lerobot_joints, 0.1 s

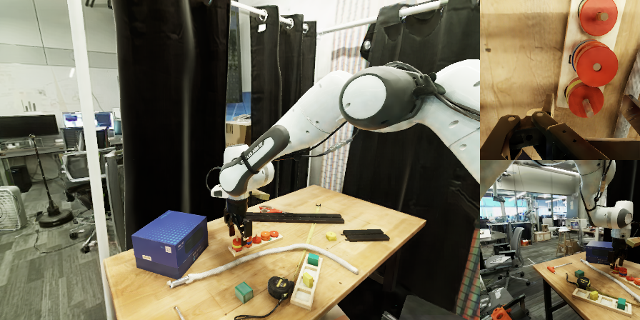R joints -12 43 10 -92 -8 133 -81, 688 -36 48, -2 1 -100, -99 15 2, 67. Camera 136 473 532, 70 -67 -24, -69 -72 -2
{"j1.pos": -11.8, "j2.pos": 42.6, "j3.pos": 10.0, "j4.pos": -92.1, "j5.pos": -7.5, "j6.pos": 132.7, "j7.pos": -81.0, "grip.pos": 82}

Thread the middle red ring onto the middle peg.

{"j1.pos": -11.7, "j2.pos": 42.4, "j3.pos": 9.8, "j4.pos": -92.3, "j5.pos": -7.7, "j6.pos": 133.3, "j7.pos": -80.9, "grip.pos": 81}
